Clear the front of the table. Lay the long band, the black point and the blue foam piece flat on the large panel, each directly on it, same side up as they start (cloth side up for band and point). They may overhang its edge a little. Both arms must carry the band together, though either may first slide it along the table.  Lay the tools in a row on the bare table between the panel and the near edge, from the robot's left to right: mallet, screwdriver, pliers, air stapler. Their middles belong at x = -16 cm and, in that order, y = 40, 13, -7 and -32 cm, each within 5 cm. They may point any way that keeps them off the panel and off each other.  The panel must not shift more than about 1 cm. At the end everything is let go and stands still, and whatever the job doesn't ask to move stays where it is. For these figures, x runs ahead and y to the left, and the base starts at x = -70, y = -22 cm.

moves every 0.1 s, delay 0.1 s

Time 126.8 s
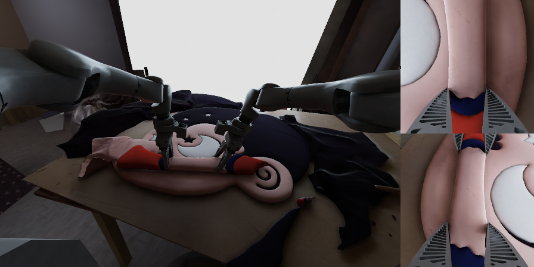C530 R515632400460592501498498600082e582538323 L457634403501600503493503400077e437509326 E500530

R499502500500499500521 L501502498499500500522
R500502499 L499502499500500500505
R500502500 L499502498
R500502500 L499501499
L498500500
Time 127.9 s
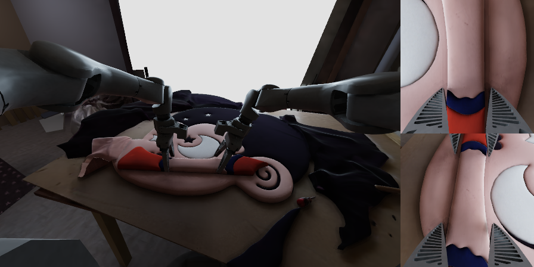C530 R515632400460592501497498600102e582537323 L458634402501600503492503400097e436507326 E500530

R501477496501499499510 L496474500500497499500
R503468491500499498510 L492463500499495498500
R507475477500497494506 L478455500500487496500
R510486463500496492500 L467453499500480493500
R513493452501494489500 L451457498501473492500
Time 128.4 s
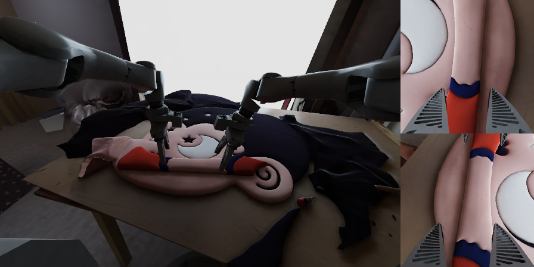C530 R516623390467594498491499600111e588529321 L450617401506600502510502400097e428500322 E500530

R517495446502492488500 L443463497502469491500
R517495441502491487500 L438478495503467491500
R518496439502491487500 L436490494503467491500
R518496438503490487500 L443497492503472493500
R520496437504490487500 L452498493503478495500
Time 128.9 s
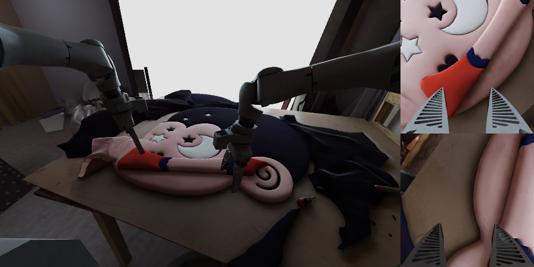C530 R525623358489599496474501597111e597518317 L421608398517598513560500420097e407494311 E500530

R521496436504489487500 L471498495502487497500
R522497436504488487500e503490497 L486498498501493499500
R523498436504488488500e499494500 L497498500
R523499437504488489500 L500498501
R522499445504489490500 L501498501
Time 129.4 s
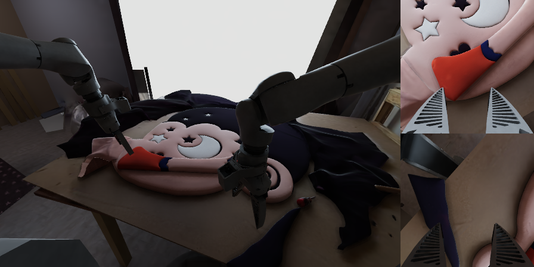C530 R534622329509600502457502590111e598512316 L413608396517597516570500428097e399494305 E500530

R520499454504490492500 L501498501
R517501463502492494500e477483510 L501498501
R513499476503493495500 L501499501
R508503489503495497500
R505509494503496498500
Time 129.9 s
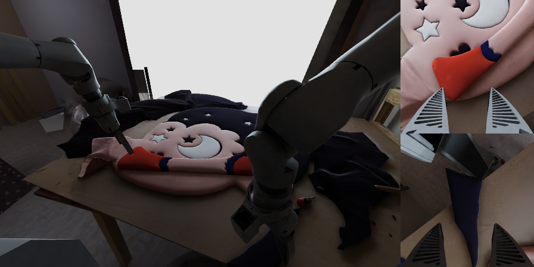C530 R542623309519598508445504584111e589508320 L413608396517597517570500428097e399494305 E500530

R505514495e485497506
R503515499e488498504
R500508502
R500502501
hold
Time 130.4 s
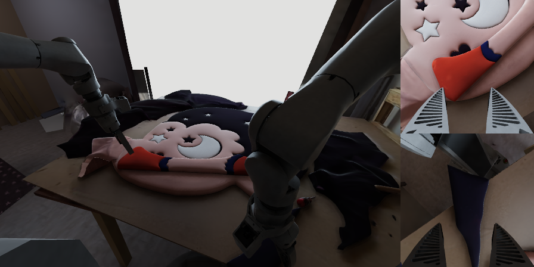C530 R543629307520597510443503582111e584507322 L413608397517597517570500428097e399494305 E500530

hold
hold
hold
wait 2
R503508503
R505516505
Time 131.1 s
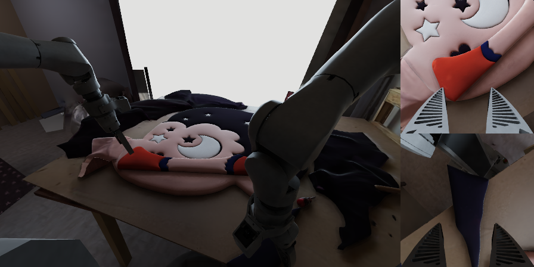C530 R544629308520597511443503582111e583508322 L413608397517597517570500428097e399494305 E500530

R501523502e492502503
R499526500e486503506
R498520501
R498515499
R498511498e487494503
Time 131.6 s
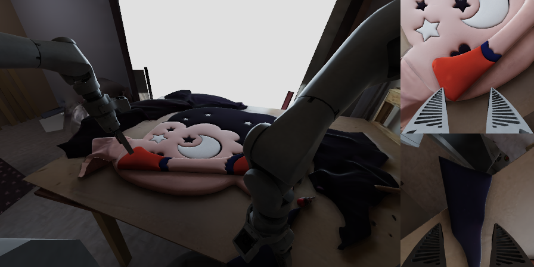C530 R544639309520597511444503583111e581509323 L413608397517597517570500428097e399494305 E500530

R499507498e485486502
R498501502500499500460
R499500502500500499460
R500500500500500500460
R500500499500500500460
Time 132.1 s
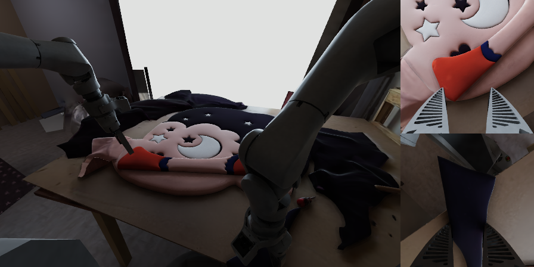C530 R544641309520597510444503583068e577507324 L413608397517597517570500428097e399494305 E500530

R501500499500500500460
R501500500500500500460
R501500500500500500460
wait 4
R500495500
R500490500
R499476502e496463491
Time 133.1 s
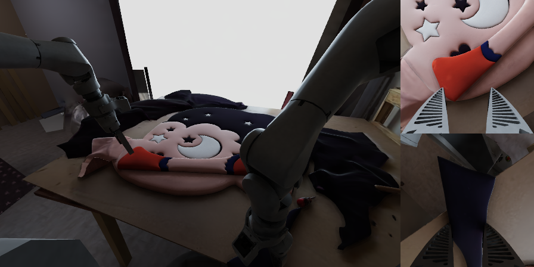C530 R544640309520597510443503582068e579503322 L413608397517597517570500428097e399494305 E500530

R500464502e499449485
R505460513501499500490
R508461521
R515472533501499501490
R519482541501498501490
